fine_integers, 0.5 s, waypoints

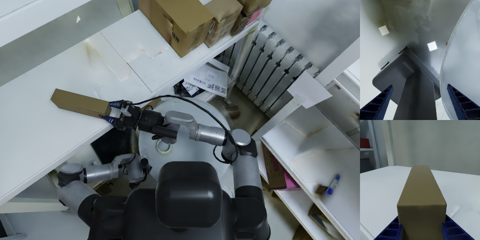R 402 305 570, 24 97 11, 97 -23 -4, 48. L 178 213 89, -6 5 -100, 76 -64 -8, 84. Camera 48 -12 1430, 34 1 -94, 0 -100 -1
40159,30516,57017,-13043,-9834,-14117,4821,17780,21261,8873,-27841,-12973,492,8412

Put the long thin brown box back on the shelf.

40192,31340,55978,-12959,-9851,-14134,588,17785,21262,8873,-27842,-12982,486,8536
